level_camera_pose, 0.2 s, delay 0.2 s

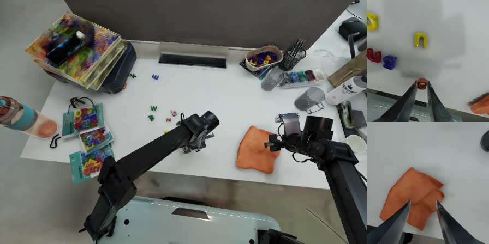R 353 640 174, -4 91 41, 99 -1 11, 50. L 31 703 156, 1 100 -1, 95 0 31, 21. Camera 739, -1 93 36, 100 1 0
R588660294496591541599499511050 L508676289501600499595500531021

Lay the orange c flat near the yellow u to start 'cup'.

R588660293496591541599499511050 L508681289500600499592501540036
